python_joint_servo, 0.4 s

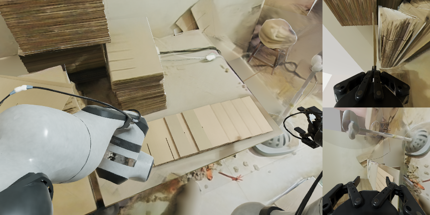R joints -61 16 7 -137 95 121 -61, 467 -565 131, 88 25 -40, -39 -10 -92, 89. L joints -25 -1 -8 -158 83 87 -67, 403 319 252, 44 90 -1, 0 -1 -100, 2. Camera -29 -6 929, 59 -5 -80, -8 -100 0
right.servo_j([-1.061, 0.283, 0.116, -2.394, 1.660, 2.114, -1.060])
right.gripper.move(0.089)
left.servo_j([-0.433, -0.019, -0.144, -2.760, 1.441, 1.523, -1.177])
left.gripper.move(0.002)

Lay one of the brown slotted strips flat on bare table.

right.servo_j([-1.061, 0.283, 0.116, -2.395, 1.660, 2.114, -1.060])
left.servo_j([-0.439, -0.025, -0.145, -2.760, 1.431, 1.508, -1.174])
left.gripper.move(0.000)
